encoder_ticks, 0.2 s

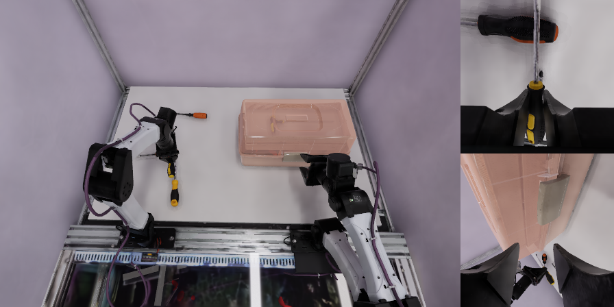R joints 10 30 33 -39 4 93, 224 -241 193, 81 6 -58, -58 -5 -82, 46. L joints -11 95 62 -45 -5 -22, 301 255 67, 25 7 -97, 21 -98 -2, 20. Camera -205 -8 944, 52 2 -85, 3 -100 -1
2159,2393,2427,1600,2096,3105,46,1923,3125,2757,1539,1988,1795,20

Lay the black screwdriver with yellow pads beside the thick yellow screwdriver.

2159,2393,2427,1600,2096,3105,46,1954,3028,2678,1566,2012,1877,0
